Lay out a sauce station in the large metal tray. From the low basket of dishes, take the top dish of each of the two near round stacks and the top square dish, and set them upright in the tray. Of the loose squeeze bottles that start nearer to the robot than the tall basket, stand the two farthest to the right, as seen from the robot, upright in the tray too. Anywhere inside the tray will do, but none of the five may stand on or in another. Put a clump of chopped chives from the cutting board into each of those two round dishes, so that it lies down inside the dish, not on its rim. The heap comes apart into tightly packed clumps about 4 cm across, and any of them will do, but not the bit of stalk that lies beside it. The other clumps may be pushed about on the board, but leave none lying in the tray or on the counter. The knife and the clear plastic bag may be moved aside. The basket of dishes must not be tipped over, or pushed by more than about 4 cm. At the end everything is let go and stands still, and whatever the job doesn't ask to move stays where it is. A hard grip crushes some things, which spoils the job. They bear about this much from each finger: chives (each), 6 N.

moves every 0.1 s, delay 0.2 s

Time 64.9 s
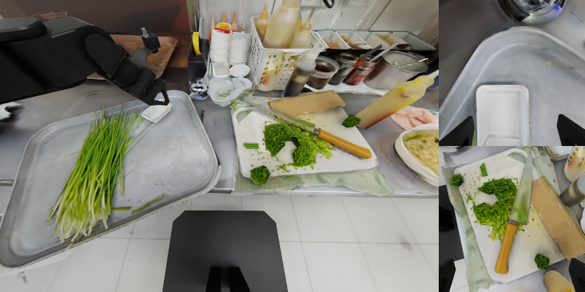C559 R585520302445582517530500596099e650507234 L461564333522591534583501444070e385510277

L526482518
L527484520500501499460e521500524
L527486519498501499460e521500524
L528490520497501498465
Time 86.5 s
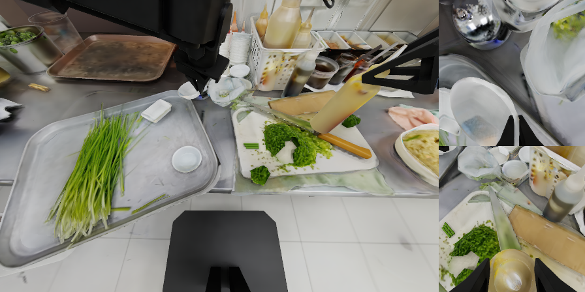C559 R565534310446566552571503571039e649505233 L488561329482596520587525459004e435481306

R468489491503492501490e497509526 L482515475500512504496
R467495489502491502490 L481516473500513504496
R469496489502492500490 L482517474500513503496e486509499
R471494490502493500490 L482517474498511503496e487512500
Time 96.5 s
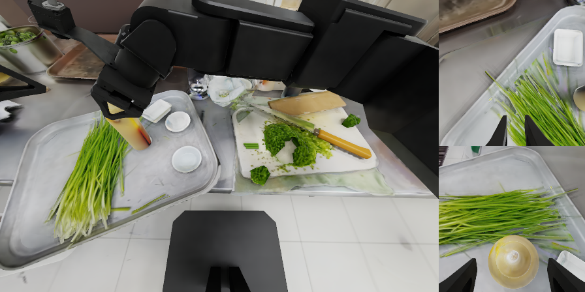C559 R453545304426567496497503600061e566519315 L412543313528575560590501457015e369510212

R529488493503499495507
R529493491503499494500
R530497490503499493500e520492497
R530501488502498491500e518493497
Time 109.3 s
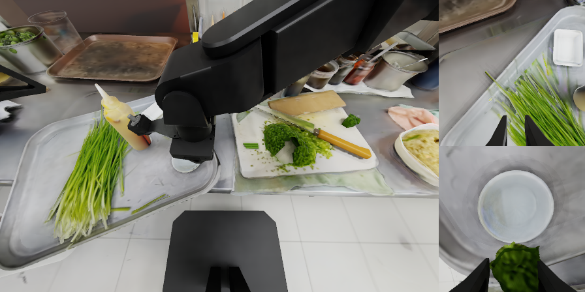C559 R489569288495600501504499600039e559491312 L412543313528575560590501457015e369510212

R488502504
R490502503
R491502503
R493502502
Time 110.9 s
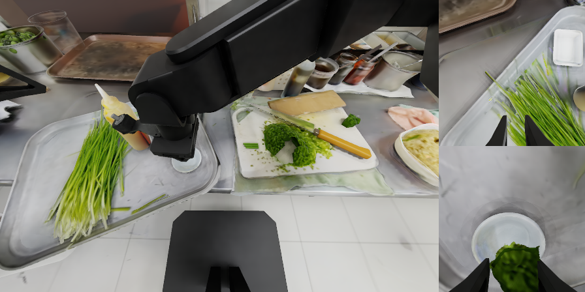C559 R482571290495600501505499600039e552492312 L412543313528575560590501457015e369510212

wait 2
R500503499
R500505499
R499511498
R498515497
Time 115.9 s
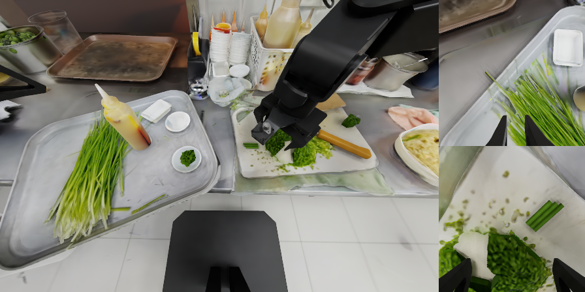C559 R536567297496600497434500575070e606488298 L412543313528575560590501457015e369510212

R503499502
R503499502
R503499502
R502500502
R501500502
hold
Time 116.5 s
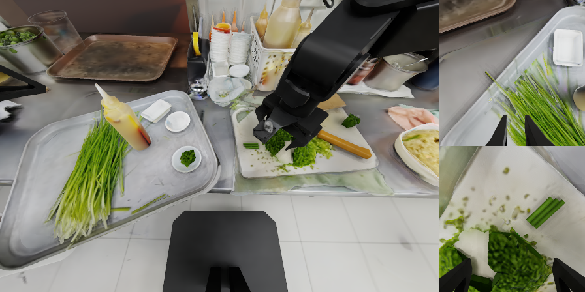C559 R536567298495600497434499575070e607489298 L412543313528575560590501457015e369510212

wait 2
R501502501
R502504501
R503506500
R503508499
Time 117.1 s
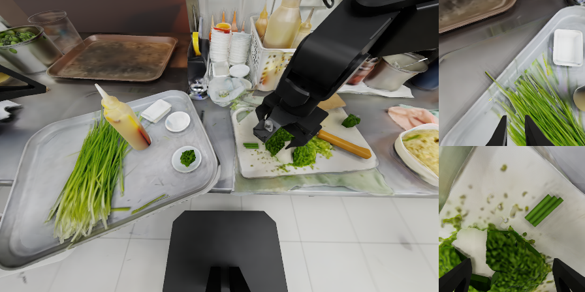C559 R536567299495600498434498575070e607489298 L412543313528575560590501457015e369510212

R502510498
R501510497
R501510497
R501511497
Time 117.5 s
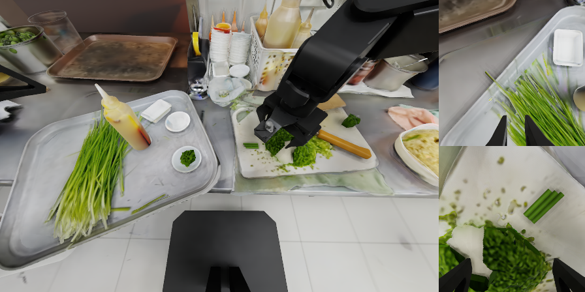C559 R537569299495600499434498575070e608490298 L412543313528575560590501457015e369510212

R500511496
R500511496
R500511497
R500510496
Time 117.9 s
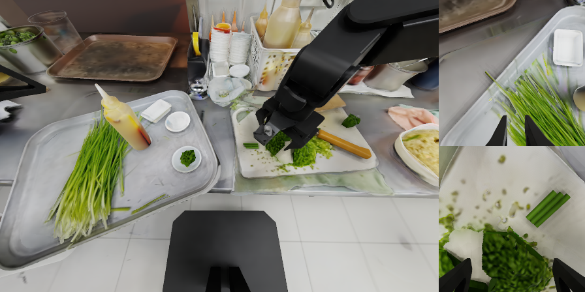C559 R537572300495600499434498575070e608492298 L412543313528575560590501457015e369510212

R500510496
R500511497
R500511496
R500511496
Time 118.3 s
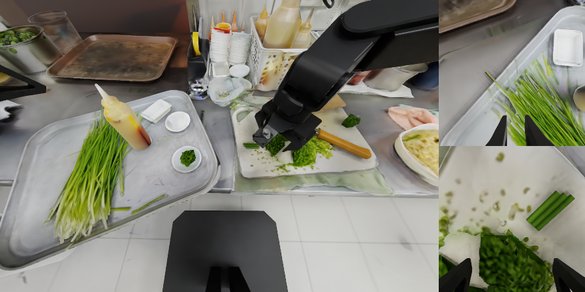C559 R537574300495600499434498575070e608494299 L412543313528575560590501457015e369510212

R499511496
R499512496
R500511495
R499511496
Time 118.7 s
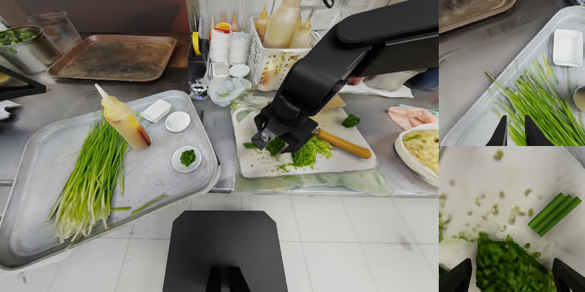C559 R537577300495600499434498575070e608496299 L412543313528575560590501457015e369510212

R499510496
R499511496
R500500500500500500500
hold
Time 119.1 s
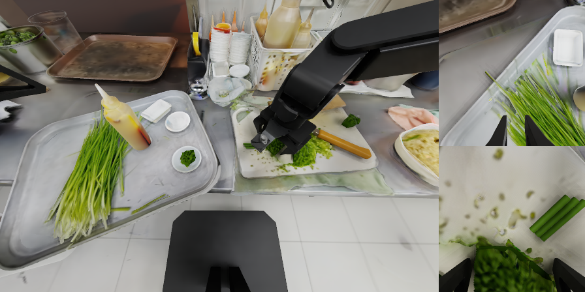C559 R537578300495600499434497575071e608497300 L412543313528575560590501457015e369510212

R499499499
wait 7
R499499496499500500475
R498499493498500499475
R498499493498499500487
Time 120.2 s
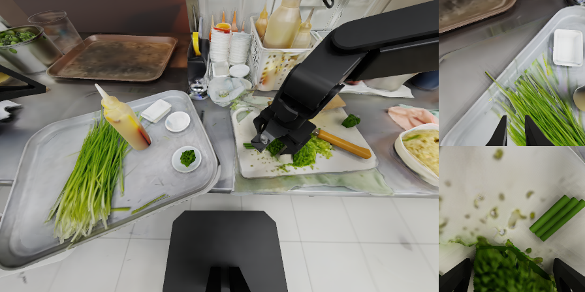C559 R537578300495600499434497575059e608497300 L412543313528575560590501457015e369510212

R498499496
R498499497498499499500
R498499497498499499494
R498500497499499499494
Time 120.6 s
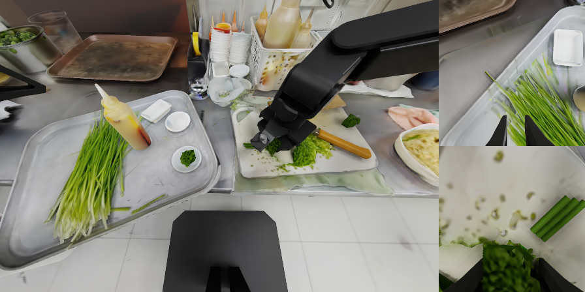C559 R537578299495600497435499576045e608497300 L412543313528575560590501457015e369510212

R499500499
R499500498
R498500498
R498500498
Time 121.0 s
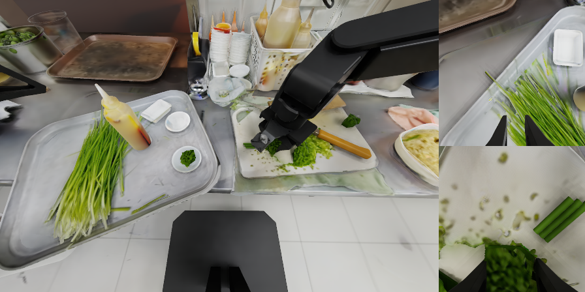C559 R538577299496600497435500576040e607497300 L412543313528575560590501457015e369510212

hold
hold
hold
hold
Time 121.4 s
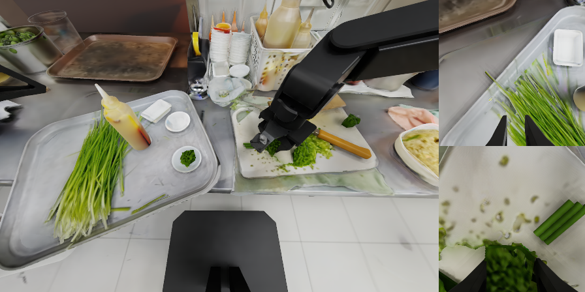C559 R537578298496600496435500576040e607496300 L412543313528575560590501457015e369510212

R500499500500500500506
R500499500500500500506
hold
hold
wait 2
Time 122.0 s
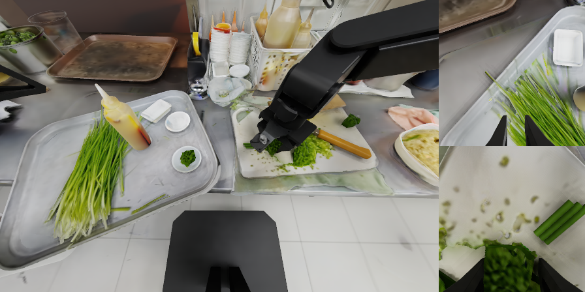C559 R537577298496600496435500576045e607496300 L412543313528575560590501457015e369510212

hold
hold
R500500500500500500494
R500500500500500500494
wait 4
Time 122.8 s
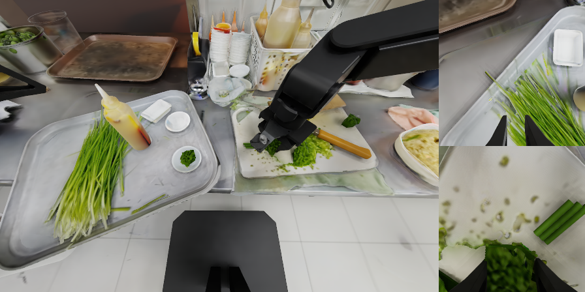C559 R537577298496600496435500576039e607496300 L412543313528575560590501457015e369510212

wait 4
R500502500500500500507
R500503500500500500507
R500503500
R500503499
R500503499500500500494
R500503499500500500494
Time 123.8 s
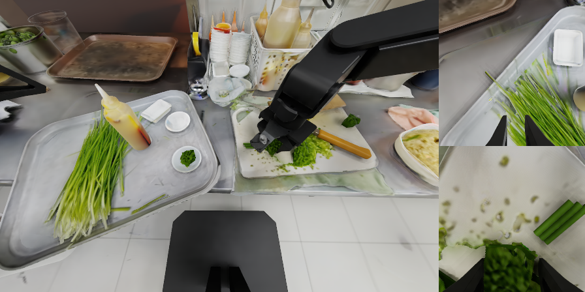C559 R537577298496600496435500576045e607496300 L412543313528575560590501457015e369510212

R500502499
R500502499
R500502499
hold
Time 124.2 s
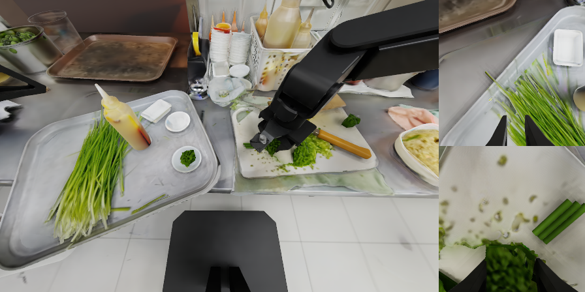C559 R537578299496600497435500576040e607496300 L412543313528575560590501457015e369510212

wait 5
R500500500500500500505
R500500500500500500505
hold
hold
hold
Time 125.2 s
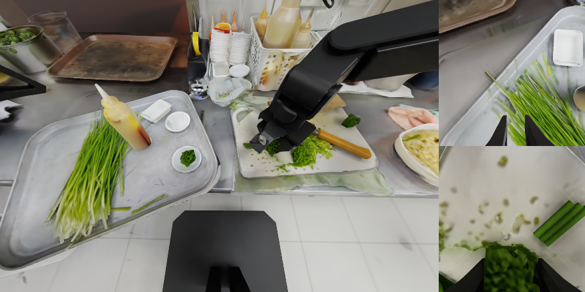C559 R537578298496600497435500576044e607497300 L412543313528575560590501457015e369510212

hold
hold
hold
R500500500500500500494
R500500500500500500494
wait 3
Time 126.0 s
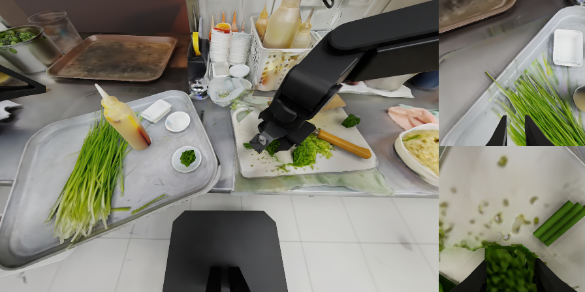C559 R537578298496600497435500576039e607497300 L412543313528575560590501457015e369510212

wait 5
R500500500500500500506
R500500500500500500506
hold
hold
hold
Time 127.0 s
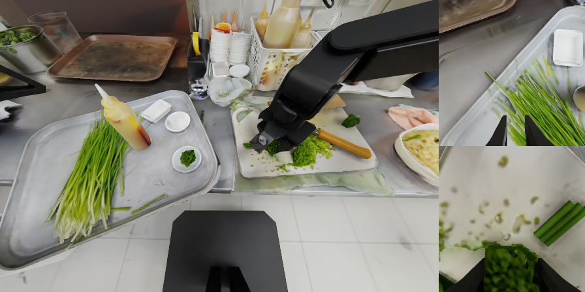C559 R537578298496600497435500576043e607497300 L412543313528575560590501457015e369510212

hold
hold
hold
R500500500500500500494
R500500500500500500494
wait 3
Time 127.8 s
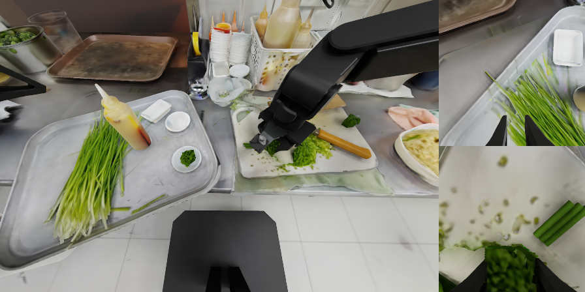C559 R537578298496600497435500576038e607496300 L412543313528575560590501457015e369510212

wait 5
R500497500
R500495500
R500487501
R500480501
R500473504
R499472502
R499477502
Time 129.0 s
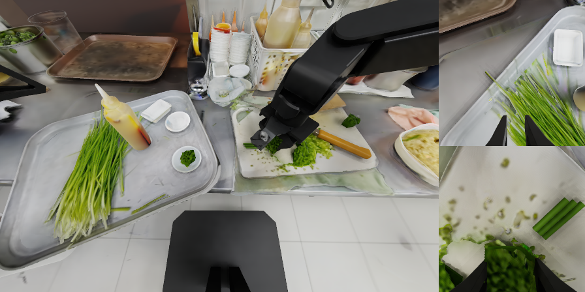C559 R537573298497600495435501576038e607493299 L412543313528575560590501457015e369510212

R500483502
R500490500
R500493501
R500494500
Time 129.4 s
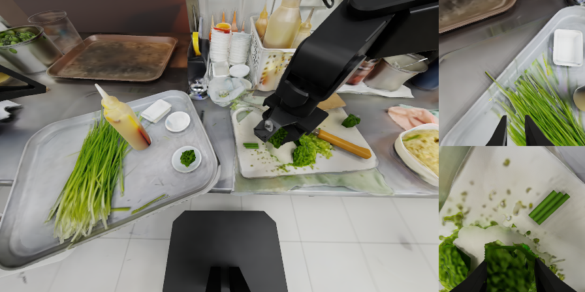C559 R537568299497600496435501576038e607489298 L412543313528575560590501457015e369510212

R500494501
R499494501
R499494501
R500495500
R500496500
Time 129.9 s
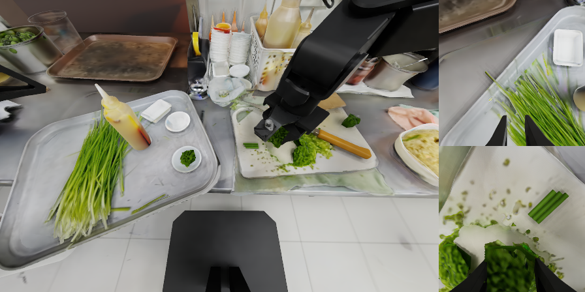C559 R537568299497600496435501576038e607488298 L412543313528575560590501457015e369510212

R499497500
hold
hold
hold
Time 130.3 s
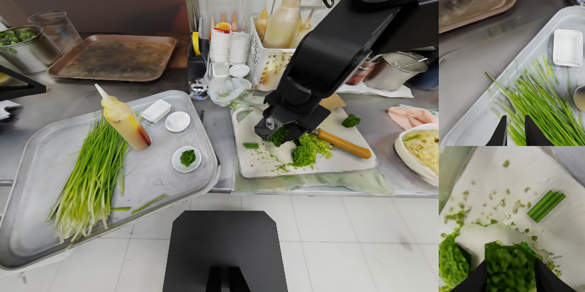C559 R537567298497600497435500576038e607487297 L412543313528575560590501457015e369510212

hold
R496500502500502501500
R491500503500504500500
R483501506500507500500
R476501509500509500500
R473502511500510499500
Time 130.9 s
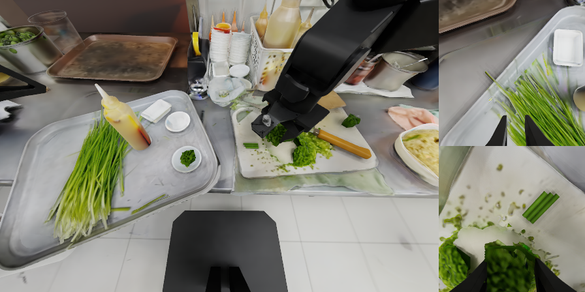C559 R534566299495600497440500580038e605487299 L412543313528575560590501457015e369510212

R474502513500511499500
R474502512500511499500
R474502512501512499500
R474503511500512499500
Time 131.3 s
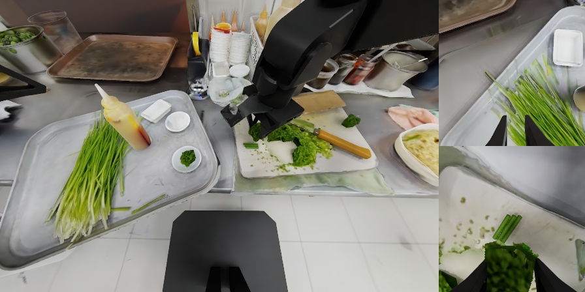C559 R523566303495600497453500588038e596486303 L412543313528575560590501457015e369510212

R473503511500511499500
R472503512500511500500
R471502511500511500500
R472502511500511500500
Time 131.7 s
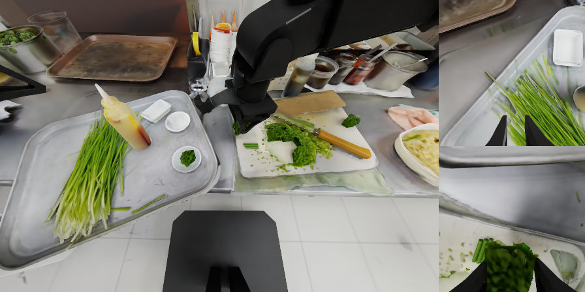C559 R513566307495600499469500595038e586485306 L412543313528575560590501457015e369510212

R471504511499511500500
R471505510499511500500
R471506510499511500500
R471506508499510500500
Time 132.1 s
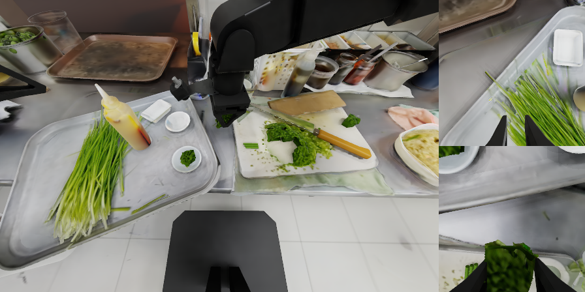C559 R503565311495600501486499599038e577485309 L412543313528575560590501457015e369510212

R471506509499509500500
R471508508499508500500
R471509509499507501500
R471509508498505501500
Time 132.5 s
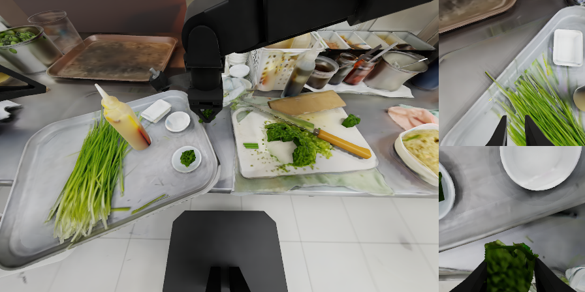C559 R492565315495600502499498600038e567486311 L412543313528575560590501457015e369510212

R470509508498504500500e470508503
R472510508499503500500e470507502
R476511508
R483511507
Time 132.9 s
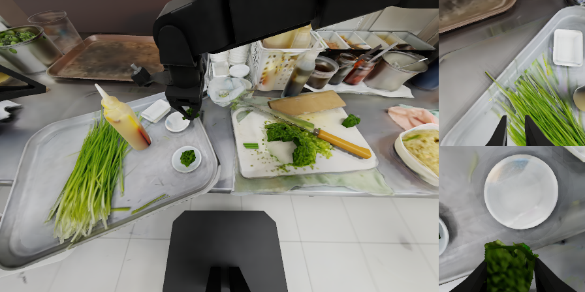C559 R481566317495600501503499600038e557488312 L412543313528575560590501457015e369510212

R487512505
R489511503
R491511502
R492510502
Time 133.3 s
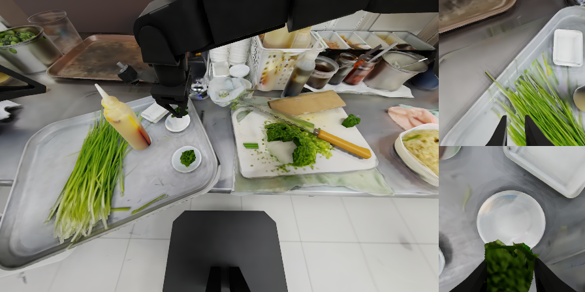C559 R475567320494600502504498600038e551489312 L412543313528575560590501457015e369510212

R492510502
R494510501
R495510500
R494510500
